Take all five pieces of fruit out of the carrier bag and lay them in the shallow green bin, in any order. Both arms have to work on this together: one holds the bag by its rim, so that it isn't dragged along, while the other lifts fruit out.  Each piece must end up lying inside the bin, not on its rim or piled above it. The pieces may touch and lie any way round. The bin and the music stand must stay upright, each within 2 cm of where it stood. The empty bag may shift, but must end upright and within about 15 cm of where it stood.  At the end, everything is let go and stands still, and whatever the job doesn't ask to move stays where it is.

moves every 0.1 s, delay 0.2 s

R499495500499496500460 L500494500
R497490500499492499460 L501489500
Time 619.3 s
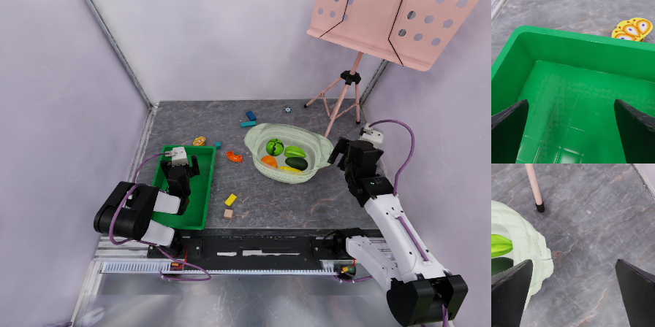C561 R591668352535547581591504459086 L427697366474523594597510524086

R495487500498485498464 L506476501502503500500
R495482500498480498490 L512464502505505500500
R493477500499475497494 L527453504507511500500
R488477500499471497500 L542448505509517500500
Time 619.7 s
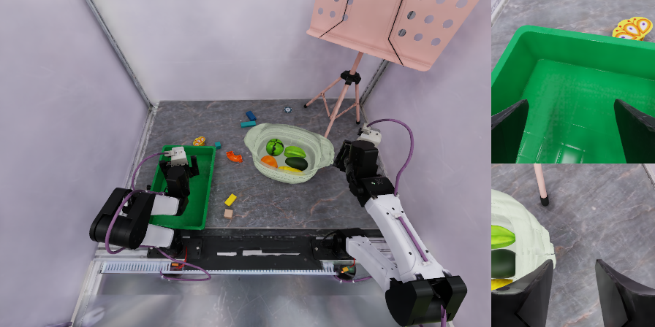C561 R590669352527550582595503468039 L427694364474523594597510524086

R483479499498467496500 L557450505507522501500
R480482498498465496500 L564454504505525501500
R478482497498463495500 L567459502500526503500
R476484497497461495500 L568460501497525503500
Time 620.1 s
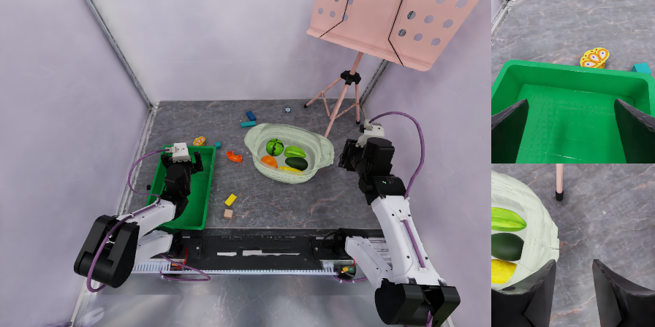C561 R588664352507552585600501492038 L441679365492514599600506507086

R470485496497458495500 L570462498494525504500
R466487494496456495500 L571465496491524505500
R460490490496455496500 L571472494488524507500
R457491487497454496500 L571478493486523508500
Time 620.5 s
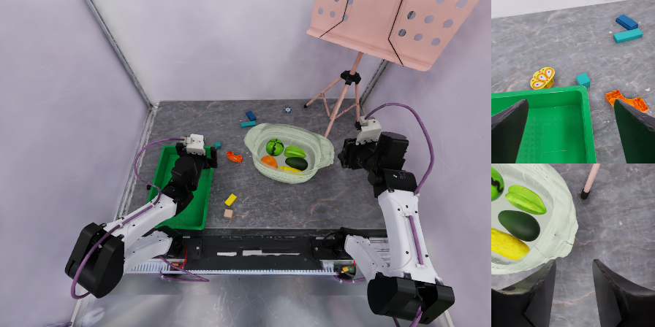C561 R584661352484555582598498521038 L459668365513515598599507486086

R453495484497454497500 L572488493483523509500
R449499482497454497500 L573493491482523509500
R445505480496454498500 L574498491481522508500
R445509478496455498500 L575502490481522506500
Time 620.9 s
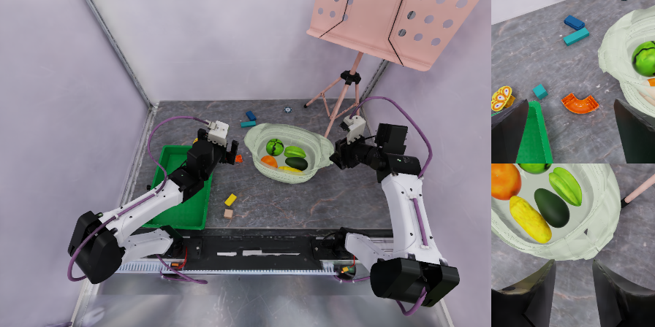C561 R571661350453561563579497562038 L484660365535530589591510460086

R447511478497457499500 L573507490481521505500
R448512479498459499500 L571510489481520504500
R455510481499464500500 L561510490484517503500
R461508484499469500500 L553508490486515502500
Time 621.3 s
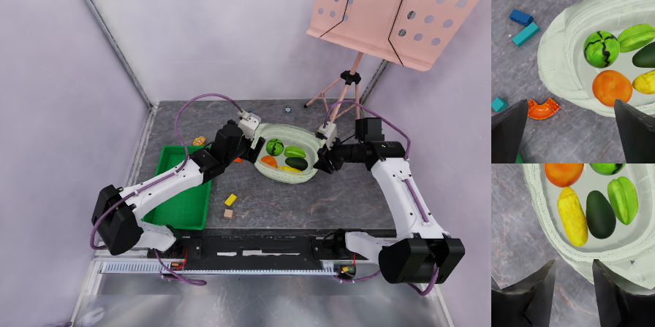C561 R555668344434567534546500589038 L507662364549548573580508441086

R471503488500475501500 L541505490489512501500
R476500490500480502500 L534501492491510500500
R485496492501487503500 L523497493494507499500
R490494493501492503500 L515494495497505498500
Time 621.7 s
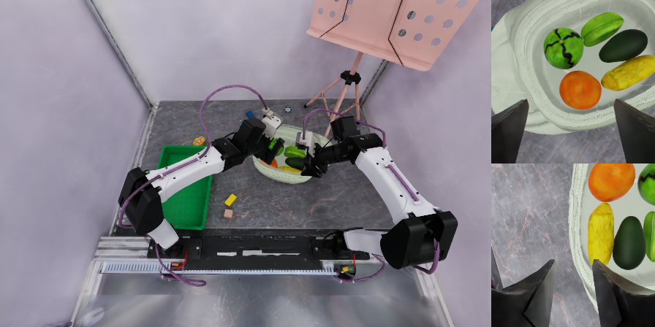C561 R546673341429569514521501598038 L520667363555558560573503431086

R493491494500495503500 L509492496498503497500
R494491495500496504500 L509490497500502497500
R495491495499497504500 L509489498500502497500
R495491495499497504500 L509489499500502497500
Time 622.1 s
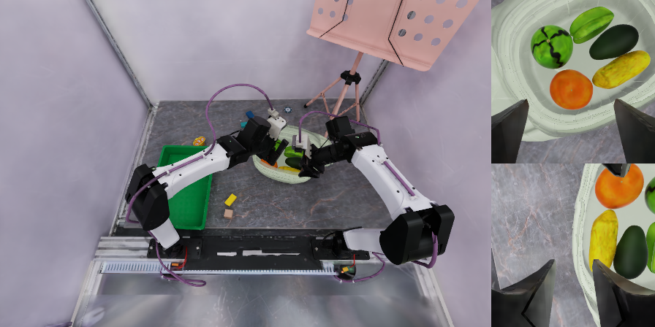C561 R544673341429569512516500599038 L522668362555561557571502429086

R496492496499497503500 L508490499500502497500
R497495497 L505494499
R498498498 L502499499
hold
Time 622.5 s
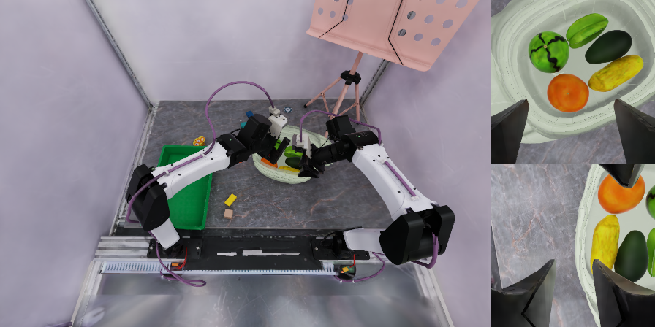C561 R543671340427567510514500599038 L523665362558559556570500428086

hold
hold
hold
hold
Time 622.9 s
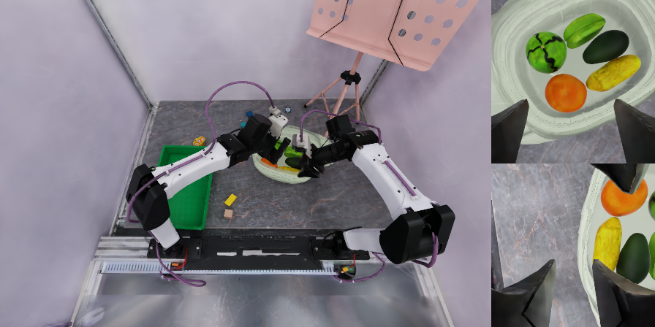C561 R543671339426567509513502599038 L524665362558559556569500428086

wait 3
R495511505 L503497512500502499500
R489522510 L506495524499505499500
R489530510 L512501536499506501500
R493537506 L514509541499507505500
R499533504499503499500 L512516536500507507500
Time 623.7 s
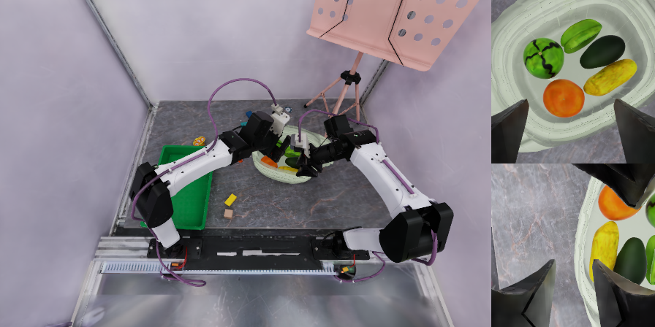C561 R540674341426566508510500599038 L527664366561558554567497426085

R500527505501504499500 L512527527500505513500
R501524505501504499500 L511534521500503518500
R502522504501503499500 L508531518501501519500
R502516503500503498500 L503533517502498521500
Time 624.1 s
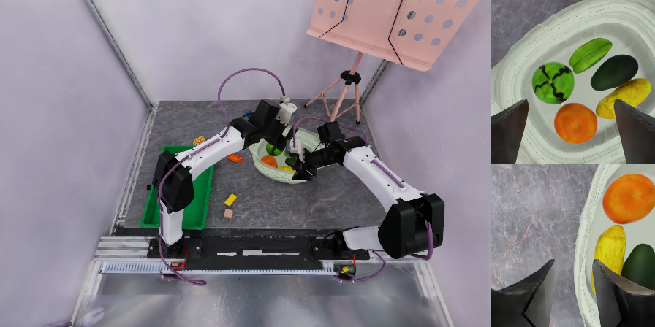C561 R539681341425566508511501599038 L534669377559563550564501423085

R502512502500503498500 L498534510501497521500
R503510501499503498500 L496528508502497519500
R503510499499503498500 L493525507501497516500
R503510498498503498500 L489523506501497514500
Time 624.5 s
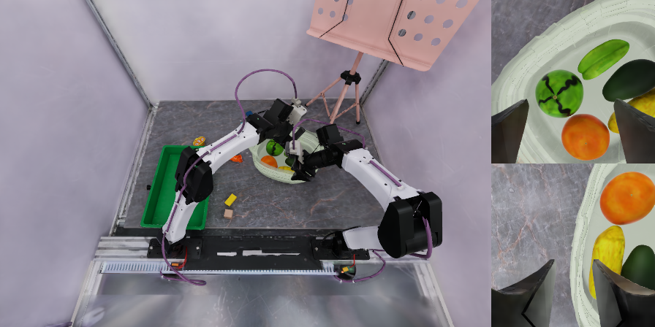C561 R539683342425565509511499599038 L538678382549571551564510424085

R503510498498503498500 L489519506501497511500
R503508498498502498500 L490517505501498510500
R502504500 L492514505501498509500
R502502500 L494512505501499508500
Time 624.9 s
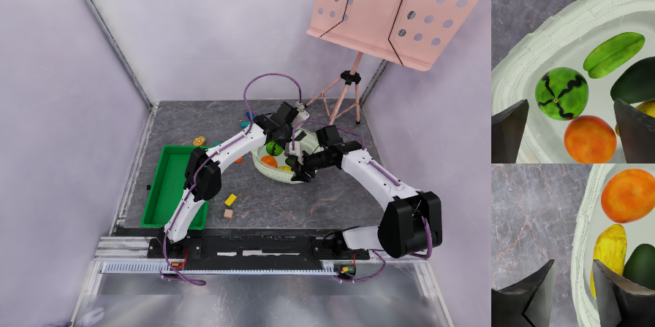C561 R539685342426566509513501599038 L537684383541575551565515426085

L494512504501499508500
L493512503501499508500
R500499500500500500494 L493509502501500507500
R500498500500500500494 L493506502502500506500
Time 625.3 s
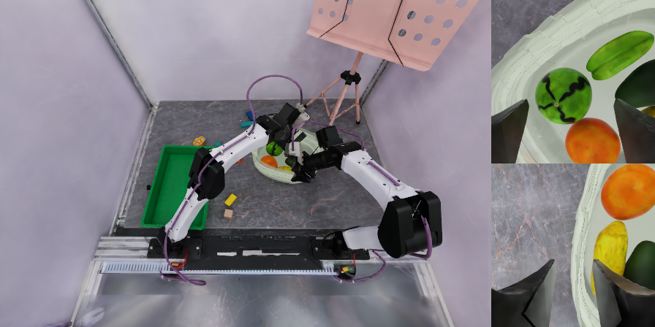C561 R540685342426567509513501599038 L537687384538577551565517426085

R500498500500500500488 L493504502502500505500
R500498500500500500488 L494502502502500504500
R500498500500500500488 L494502502502500504500
R500498500500500500488 L494502502502500504500
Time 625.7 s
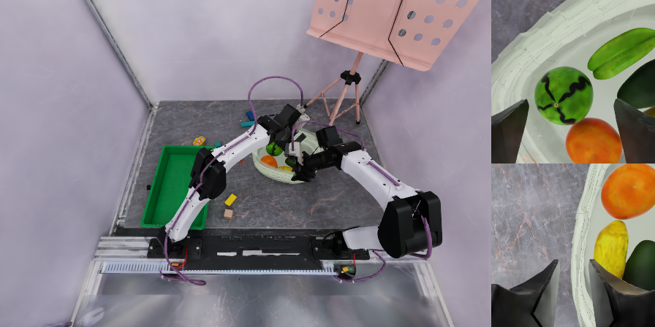C561 R540686342427567509514501599024 L537688384536578551565518426085

R500497500500500500488 L495502501502500503500
R500498500500500500490 L496502500
R500497500500500500493 L497503499
R500498500500500500495 L498502499
